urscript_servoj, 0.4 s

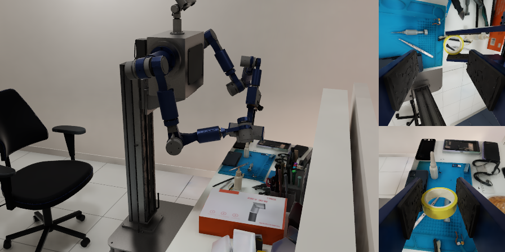R joints -78 88 76 -91 58 89 -73, 413 2 175, -6 81 -58, 100 5 -3, 35. L joints -121 -89 149 -112 -40 99 -77, 408 51 230, -1 -42 -91, 0 -91 42, 53. Torso joints 646. Base. Camera 707 -1738 876, -30 89 -34, 95 32 0
servoj([-1.3681, 1.5359, 1.3280, -1.5877, 1.0188, 1.5495, -1.2668]) # right
rq_move(150) # right
servoj([-2.1188, -1.5529, 2.5953, -1.9487, -0.7034, 1.7362, -1.3428]) # left
rq_move(97) # left
set_torso([0.646])
set_base([0.000, 0.000, 0.0000])

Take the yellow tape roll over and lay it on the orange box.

rq_move(169) # right
servoj([-2.1055, -1.5386, 2.5386, -2.0095, -0.7154, 1.8020, -1.3309]) # left
set_base([0.000, 0.000, 0.0009])
